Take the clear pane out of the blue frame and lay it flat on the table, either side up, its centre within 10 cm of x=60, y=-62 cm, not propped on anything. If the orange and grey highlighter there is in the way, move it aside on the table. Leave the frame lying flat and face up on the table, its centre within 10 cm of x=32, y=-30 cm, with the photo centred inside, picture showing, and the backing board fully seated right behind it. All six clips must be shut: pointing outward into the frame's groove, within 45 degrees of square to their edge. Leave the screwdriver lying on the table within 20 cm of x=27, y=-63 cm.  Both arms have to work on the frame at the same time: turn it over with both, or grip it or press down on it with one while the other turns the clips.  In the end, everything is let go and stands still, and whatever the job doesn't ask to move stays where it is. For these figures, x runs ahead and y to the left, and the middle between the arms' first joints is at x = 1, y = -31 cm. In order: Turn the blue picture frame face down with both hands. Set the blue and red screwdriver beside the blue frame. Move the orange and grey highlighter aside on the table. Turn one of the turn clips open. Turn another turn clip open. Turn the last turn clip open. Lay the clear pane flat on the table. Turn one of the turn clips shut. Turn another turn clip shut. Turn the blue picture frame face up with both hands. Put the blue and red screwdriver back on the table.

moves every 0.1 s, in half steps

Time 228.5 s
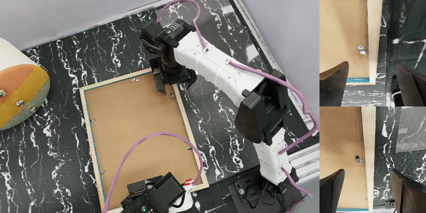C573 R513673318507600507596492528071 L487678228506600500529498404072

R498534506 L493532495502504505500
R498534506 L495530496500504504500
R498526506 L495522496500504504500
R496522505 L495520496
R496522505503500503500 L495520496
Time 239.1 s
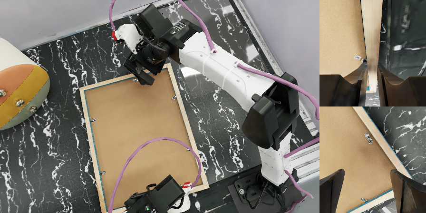C573 R486664327447584510534510594072 L486684227503600499526498404014

R427528518516440532500
R423528523517440534500
R424528525519440535500
R431526525519442535500
R443532526518446532500
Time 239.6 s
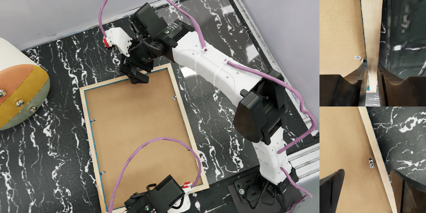C573 R476664329433574498502505600072 L486684227503600499526498404014

R458542527516452532500
R477554521511464523500
R492562516504474517500
R493558512502482511500
R493558508499486508500
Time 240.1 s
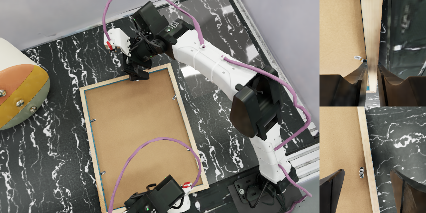C573 R473666331427568492488499599072 L486684227503600499526498404014

R491558507498490506500
R491562507498492506500
R493570506496492505500
R497578503497492503500
R497582501495492502500
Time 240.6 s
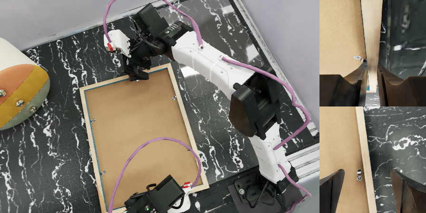C573 R472668332426567492486497599072 L486684227503600499526498404014

R500580500493494502500
R499572502495494502500
R500570500495494502500
R500568500495494502500
R500568500493494502500
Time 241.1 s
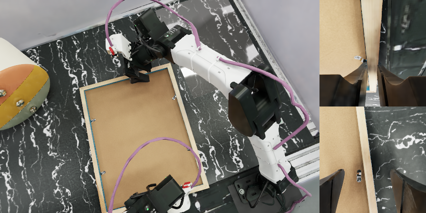C573 R473672332426567491486497599072 L486684227503600499526498404014

R500566500493494502500
R500566500493494502500
R501564498493494502500
R501560498493494502500
R501560498493494502500
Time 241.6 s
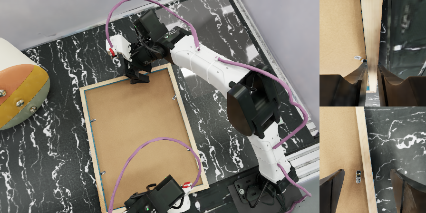C573 R473674332426567491486498599072 L486684227503600499526498404014

R501558498493494502500
R501558498493494502500
R501556498493494502500
R503552497494494500500
R503534499
R500506500
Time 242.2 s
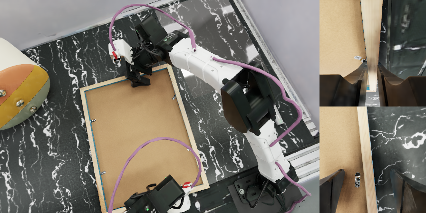C573 R473680331426566487483501599072 L486684227503600499527498404014

R502504501
R502504501
R502504501
R502504501
R502504501
R502504501
R502504501
R502504501
R502504501
R502504501
R502504501
R502504501
R502504501
R502504501
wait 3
R504498500
R504494500
R506492502
R507490505
R507492505
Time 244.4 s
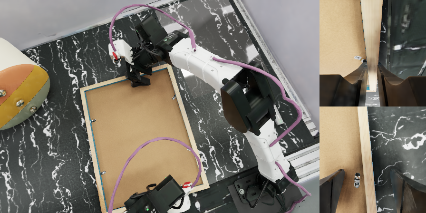C573 R473680331426566487483501598072 L486684227503600499527499404014

R506492507500502500500
R508494507
R509496505
R509498505500502500486
R509498505500502500486
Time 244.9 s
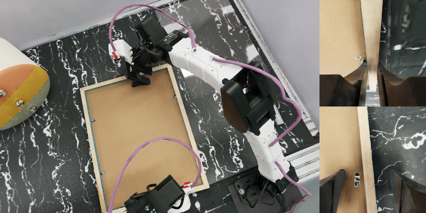C573 R473680331426566486483501599064 L486684227503600499527499404014

R509498505500502500477
R508496507502502501486
R508496507502502501477
R508498507502500501486
R508496507502500501477
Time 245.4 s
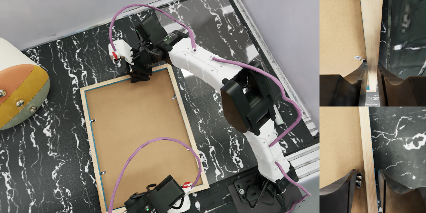C573 R473680331426566486482502598033 L486684227502600499527499404014

R506496507502502501485
R505496508502502501481
R507498509503502499490
R507498505503502499493
R506498502
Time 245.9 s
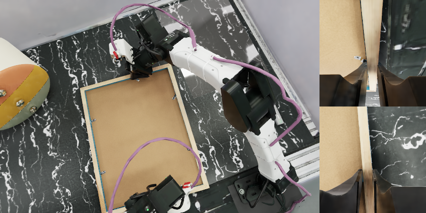C573 R473680332425565486482501598016 L486684227502600500526499404014

R506498502
R504498501
R506498502501502498507
R504498501
R504498501
R504498501
R504498501
R504498501
R505498498499502497514 L495498496497500501514
R506496496497502497507 L490496492497500503507
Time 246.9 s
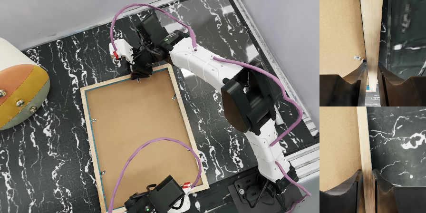C573 R473680332425565487482500598017 L486684227502600499526499404015

R507490492495502496505 L491488490496500505505
R507486481491498495500 L491480495
R504474484493498495500 L495470496
R503462486495500496500 L497460497
R497450490 L504452501501500498500
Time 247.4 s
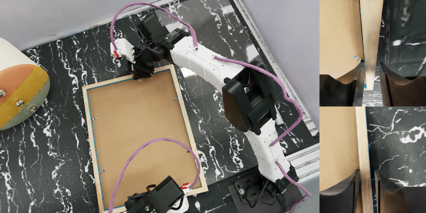C573 R475680333427568488484501599023 L484684226500600498526498404022

R490440492499498504500 L511446506502500494500
R482434496499496508505 L514450507503500493505
R478434496501494513505 L514454509504500491505
R475436497501494513528 L512462507503500493529
R472440496503494516525 L511468506503500493526
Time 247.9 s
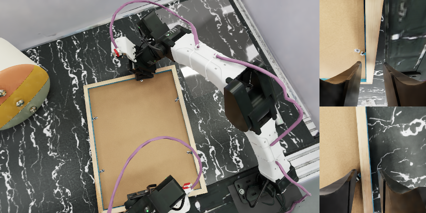C573 R477679333430571488486503599042 L484680226500600498526498404042

R470440495503494516538 L511470506505500493539
R469442493503494516521 L512470507505500493522
R469442493503494516515 L512470507505500493515
R469442493503494516500 L512472507505500493500
R470444493503494516500 L511476506505500493500
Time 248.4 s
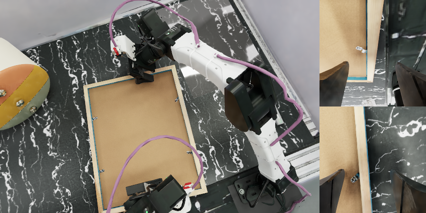C573 R476677334430570489486501599071 L485677227502600499526499404072

R474450490501494515500 L506484502
R480462486500494511500 L501494498
R485470488499496508500
R491478495
R493488495
